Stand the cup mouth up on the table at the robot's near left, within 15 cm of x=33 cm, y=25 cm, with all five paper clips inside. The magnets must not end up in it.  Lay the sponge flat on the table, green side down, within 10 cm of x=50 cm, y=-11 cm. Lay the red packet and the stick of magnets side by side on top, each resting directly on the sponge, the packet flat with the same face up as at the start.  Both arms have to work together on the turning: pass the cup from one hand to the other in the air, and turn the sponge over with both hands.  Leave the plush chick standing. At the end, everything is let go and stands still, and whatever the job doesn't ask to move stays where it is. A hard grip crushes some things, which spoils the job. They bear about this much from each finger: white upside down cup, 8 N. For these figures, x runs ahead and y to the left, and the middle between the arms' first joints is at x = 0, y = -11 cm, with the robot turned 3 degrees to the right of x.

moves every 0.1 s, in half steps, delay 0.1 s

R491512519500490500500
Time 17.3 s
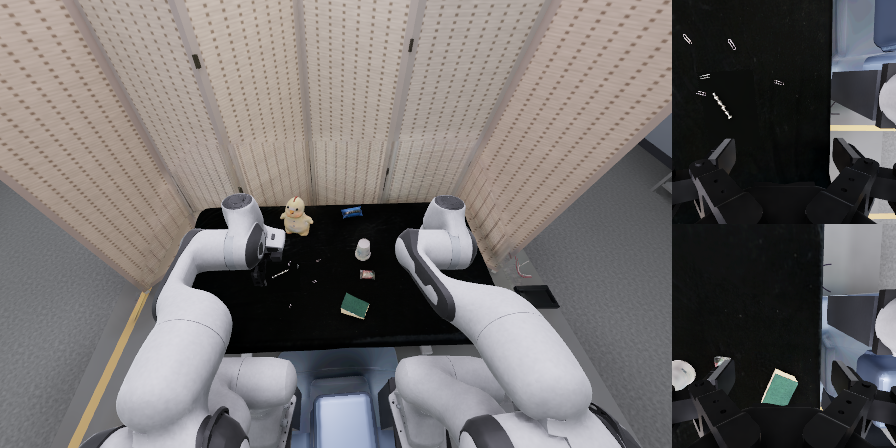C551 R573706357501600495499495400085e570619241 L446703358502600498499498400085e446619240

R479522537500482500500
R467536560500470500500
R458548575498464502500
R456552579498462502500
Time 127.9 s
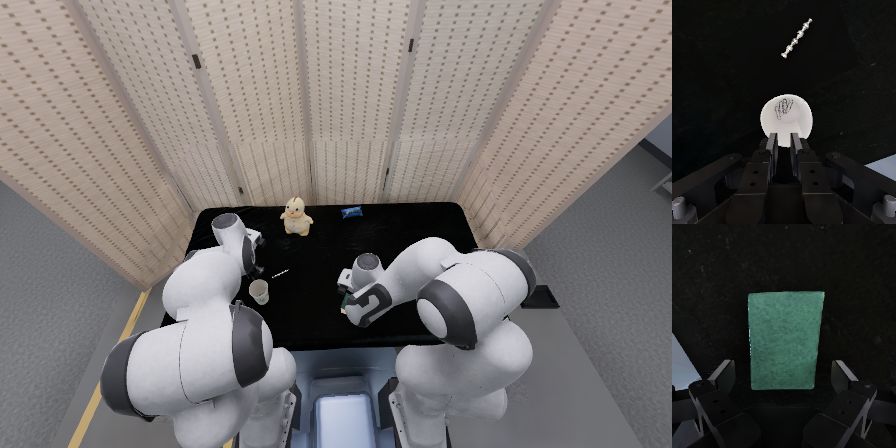C551 R527767356500600501540499592085e563614298 L425734372500600502593500464013e451611272

L500504496
L500506496
L500506498
L500504498
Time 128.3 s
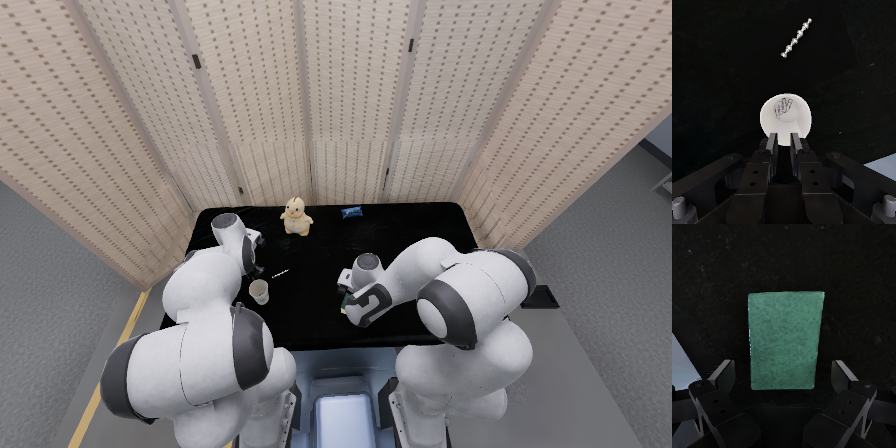C551 R527767356500600501540499592085e563614298 L426734371500600502594500465013e451611271

hold
hold
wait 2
R504512498498502498500
R504524498
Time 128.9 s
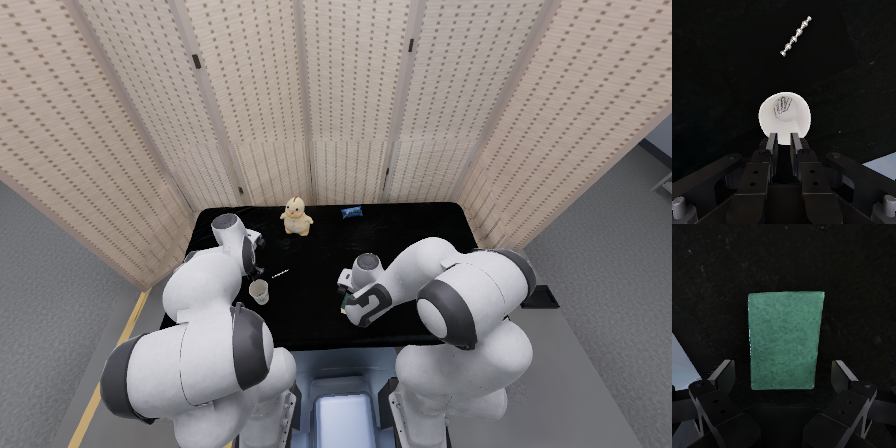C551 R527767356500600501540499592085e564614299 L426734371501600501594500465013e451611271

R504534498498504498500
R498540498
R488538499
R484534503500500506500
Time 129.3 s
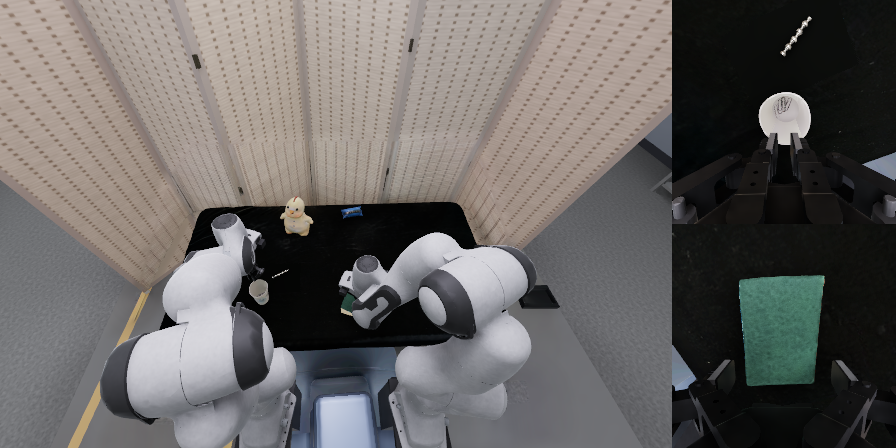C551 R530771355504600500541498591085e566615303 L426734371500600501594500465013e451611271

R482530505500500506500
R482528505500500506500
R484526505
R484522505
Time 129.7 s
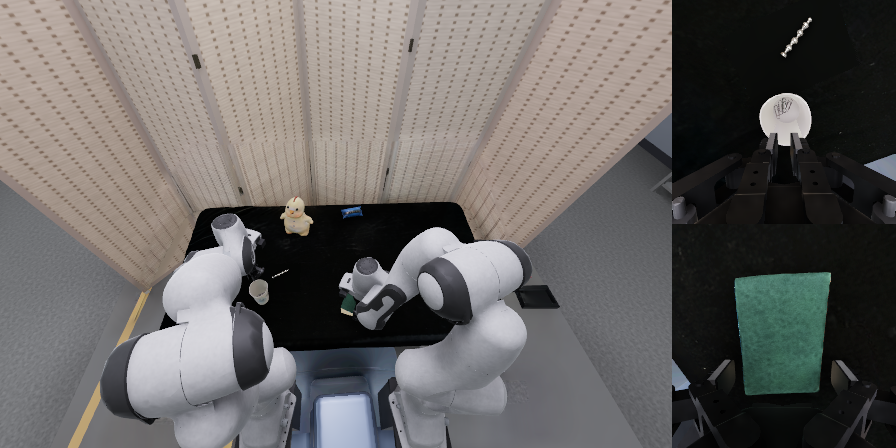C551 R530774355503600499542499591085e567617309 L426734371500600502594500465013e451611271

R484516505
R484512505
R485506507502498504460
R485504507504498504460
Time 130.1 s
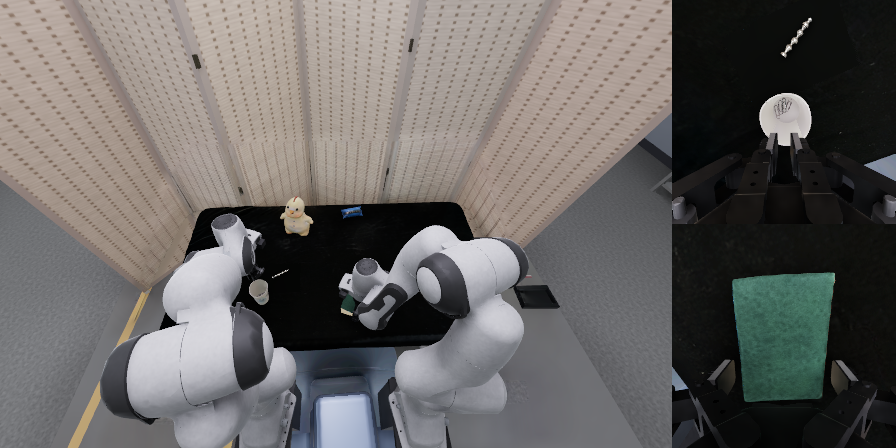C551 R530776355503600499543500590084e568618311 L426734371500600502594500465013e451611271

R488504505504498504460
R490504503502498504460
R492504501500498502460
R494504502500498502460
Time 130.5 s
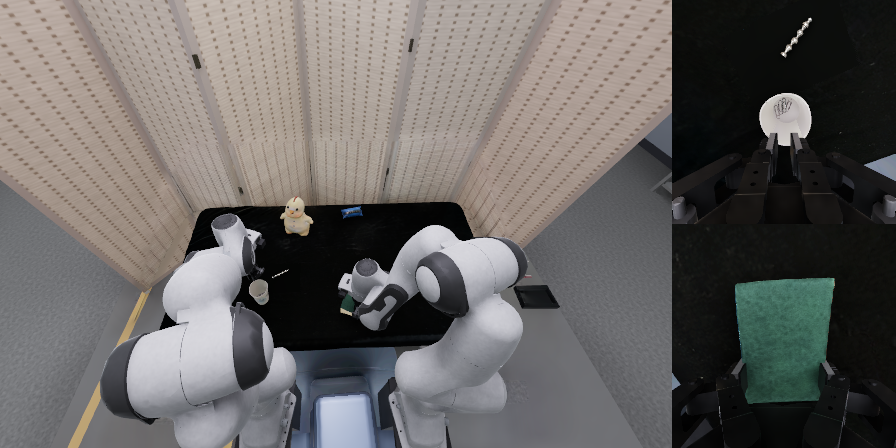C551 R529776355502600500542499591056e567619312 L426734371500600502594500465013e451611271

R496502500500498502460
R498502500500500502460
hold
hold
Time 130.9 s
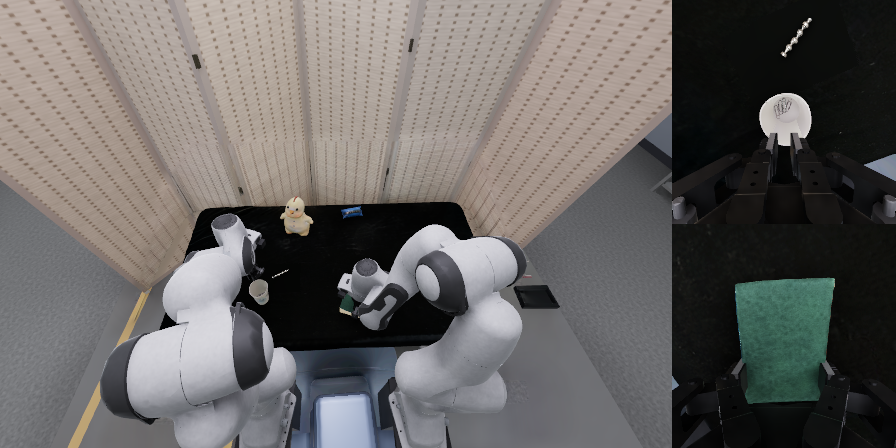C551 R528776355501600500541499591057e568619312 L426734371500600502593500464013e451611271

hold
R498474504
R493448508
R489424519495504510490
R494406526493504514490
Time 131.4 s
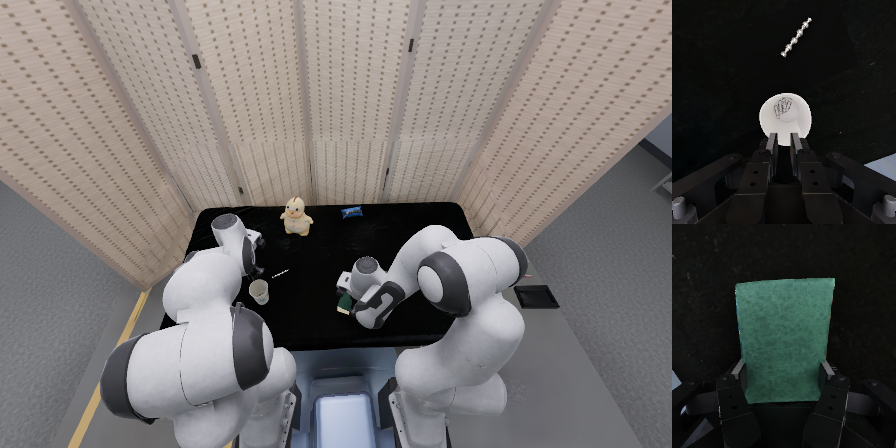C551 R524774356497600499543502590057e568618311 L426734371500600502593500464013e451611271

R506410525493504514490e440462367
R504414526488506523490e439470381 L512496507501500490500
R494416528484508533490e449478404 L525492514501500482500
R484420531483510541490 L542484523500500468540
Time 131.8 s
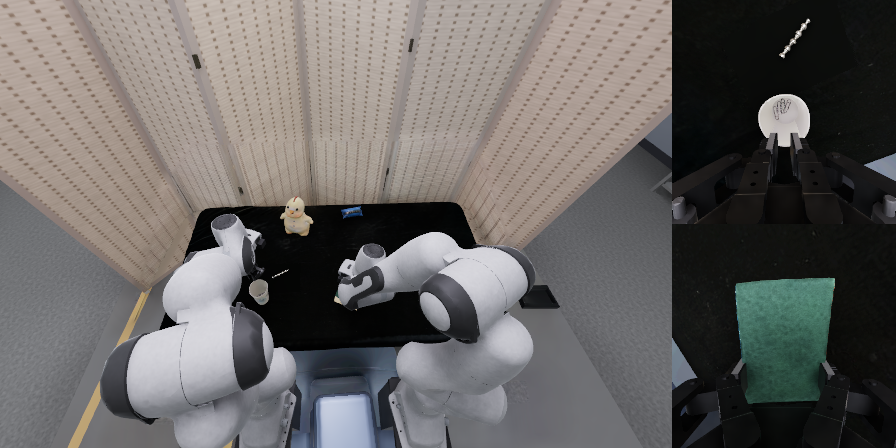C551 R522764361486599495548511587057e565614300 L426734371502600502593499464013e451611271

R477426534483510545490 L556478532499500460540
R476436532483510545490 L563474539498502452540
R472442530480512547490 L569474543498504450540
R468442530480512549490 L571474545496504448540
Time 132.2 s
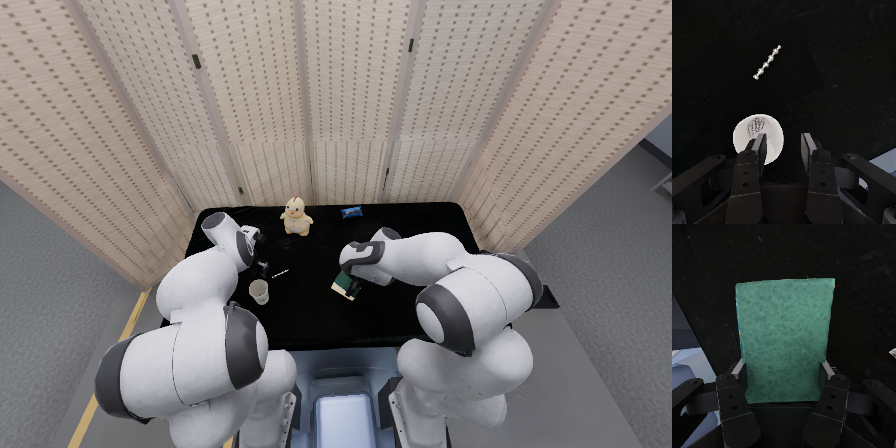C551 R519753367465593488550530581057e563613295 L435731375522597506592482465036e448611272

R464444529480512553490 L571476545496504446540
R460444531482514555490 L571474547496504446536
R457444533482514555490 L571474547496504446528
R455442535482514555490 L571474549496506446519
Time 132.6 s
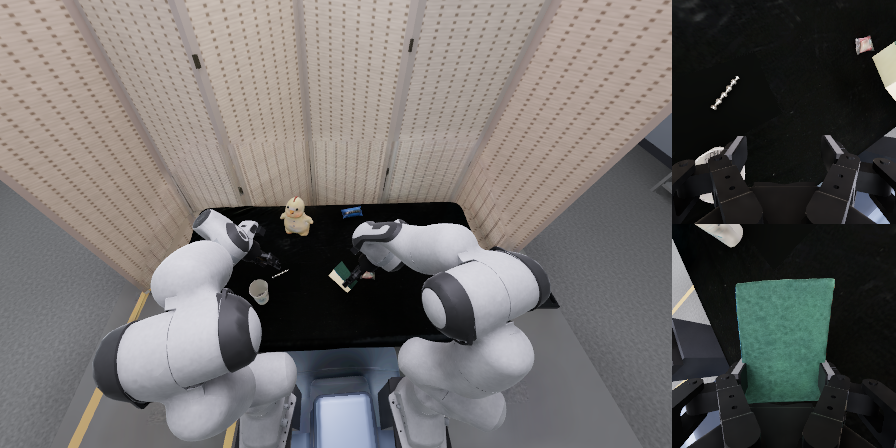C551 R515746372444581483548548573057e568614299 L445728380547588507584459464070e445611278

R455440537482514557490 L571474549498506446511
R453438539482514557490 L571474549498506446500
R455438539484514559490 L571474549498506446500
R455436541484514559490 L571474549498506446500
